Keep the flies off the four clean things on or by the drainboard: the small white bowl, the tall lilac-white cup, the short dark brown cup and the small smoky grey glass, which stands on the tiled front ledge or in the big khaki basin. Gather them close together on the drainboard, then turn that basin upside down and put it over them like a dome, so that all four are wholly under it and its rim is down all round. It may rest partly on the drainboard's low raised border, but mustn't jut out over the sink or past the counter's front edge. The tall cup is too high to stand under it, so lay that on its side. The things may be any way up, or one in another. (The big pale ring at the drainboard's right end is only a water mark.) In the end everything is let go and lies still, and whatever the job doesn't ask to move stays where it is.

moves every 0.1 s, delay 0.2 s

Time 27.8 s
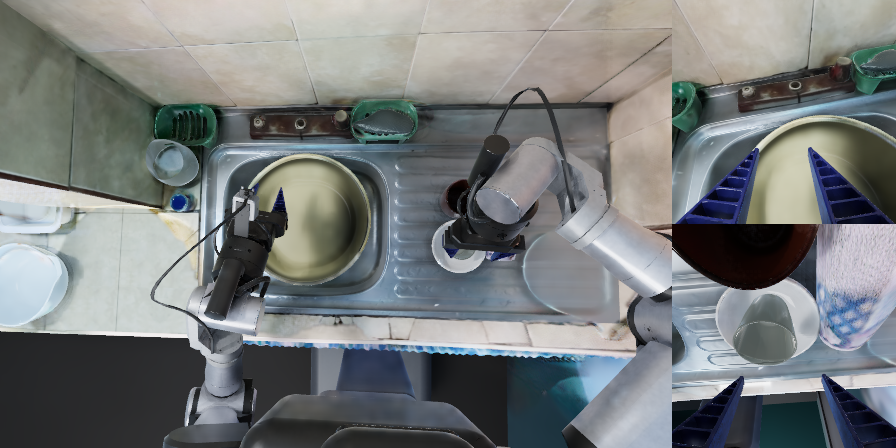C584 R558703245498595470599499490080e602623223 L450701285511558581597511479047e426692179

R549488462504510499500 L523504487476504514500
R550489463504510499500 L529507483476504514500e440409599
R551490464504510499500 L524511479475505519500e464391597
R552490465504510499500 L530516471474504520500e512407581
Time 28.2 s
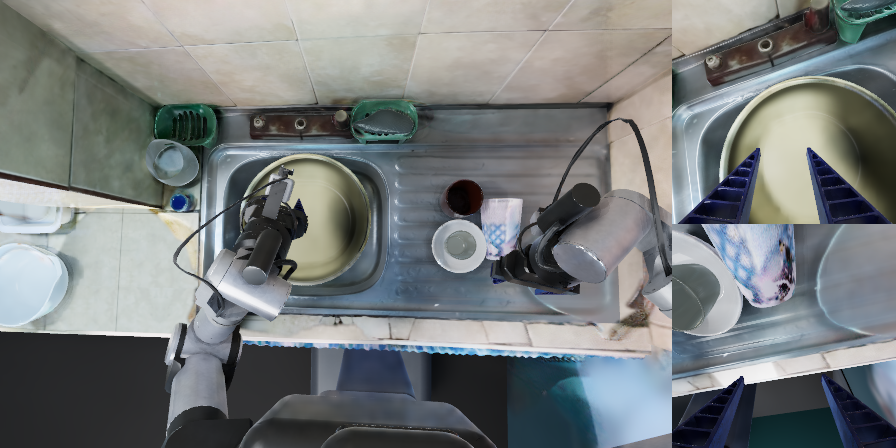C584 R580699230495597477597498474080e617612200 L462703279505583555593516467047e421677211

R553491466503510499500 L536516469476503519500e548436561
R554491467503510499500 L545516468482503513500
R554491468503511499500 L547518466486502509500
R553492470503511498500 L545519465490502507500e555495511
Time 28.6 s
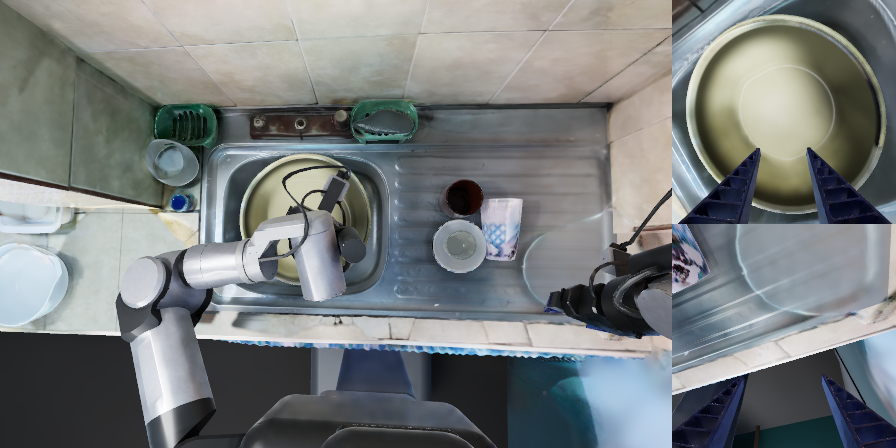C584 R602695216494598483592499462080e619601176 L478711265487596524586523455047e427651237

R550493472503510499500 L542517468494501505500e551497505
R537495479503508499500 L532513476496501503500
R527496486502506499500e492489490 L522509483498501502500
R511498494e495493498 L510505493e512494501
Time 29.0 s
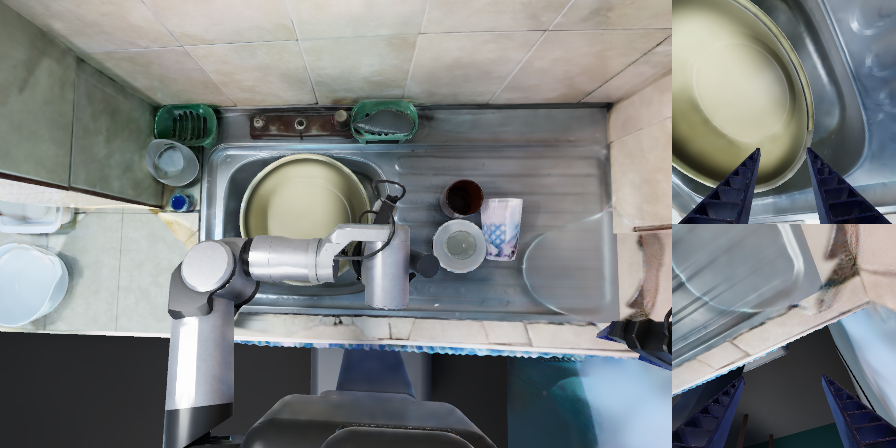C584 R621692205494599488587499450080e616594162 L496718251481597513583523450047e446649241

R505499498 L503501498e504492502
L498499503
hold
hold
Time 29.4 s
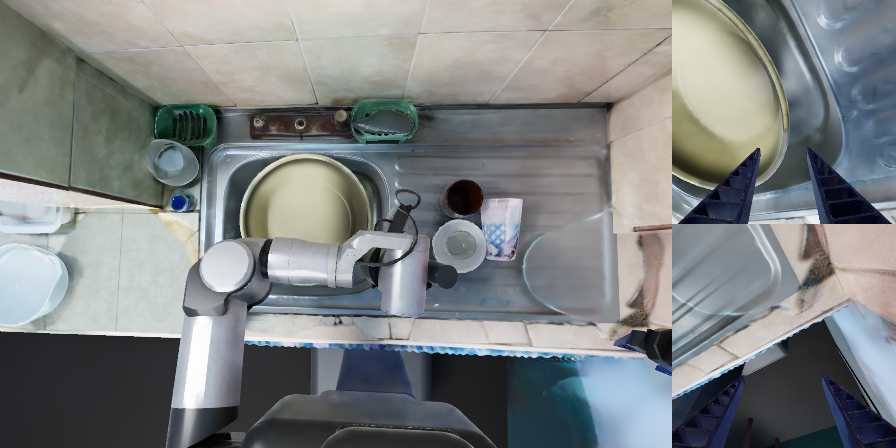C584 R624692203494599489586500448080e614592160 L499719249480597513583524450047e451648241

L497510502
L495520503
L492531503
L490536504e496501500
L491530503e498495502
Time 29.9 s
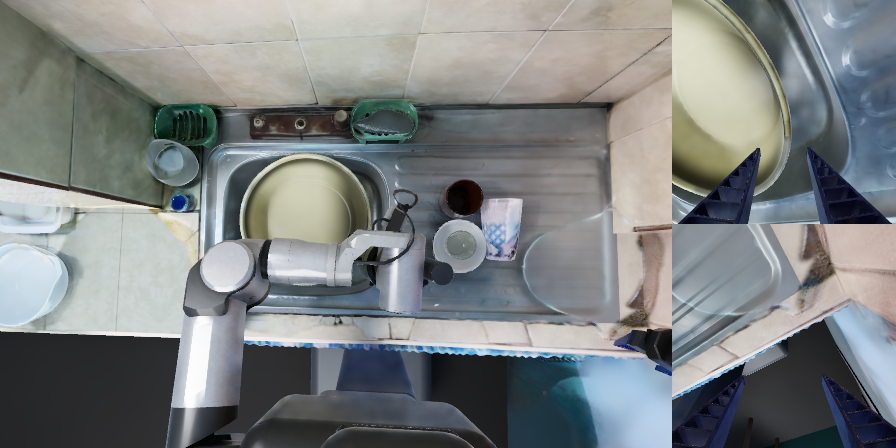C584 R624692203494599489586500448080e614592160 L497724250480597513583524450047e450650241

L493519505
L498509501500499500460
L499503500499499500460
L501500500499500500467
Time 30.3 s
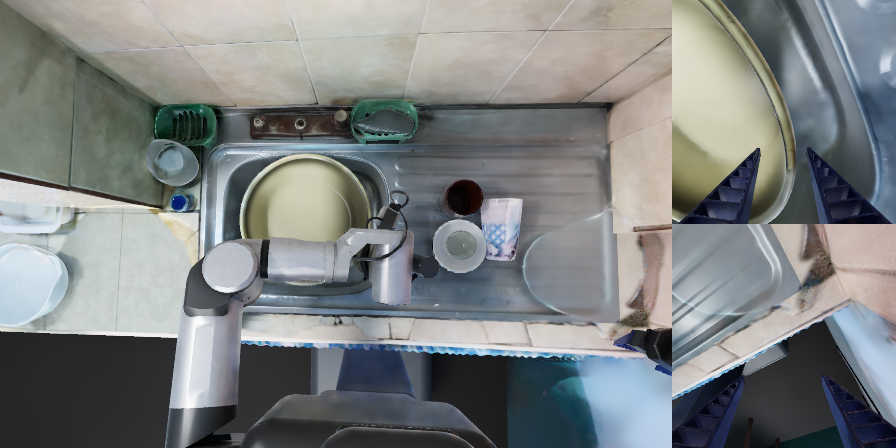C584 R624692204494599489586500448080e614592160 L494735252479597513583524450033e449650241

L501500499500500500486
hold
hold
hold
